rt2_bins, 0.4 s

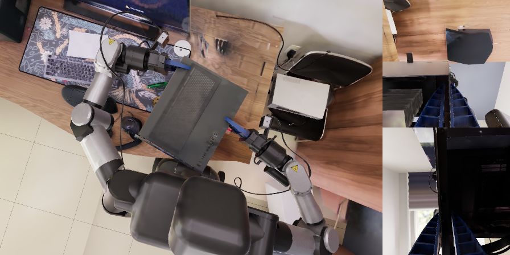R 313 -58 366, 39 92 -1, -1 0 -100, 19. L 461 135 372, 5 -100 0, 0 0 100, 8. Camera 215 54 1076, 6 1 -100, 26 -96 0

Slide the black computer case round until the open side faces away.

0 131 130 134 129 128 128 255 131 133 129 128 128 127 255
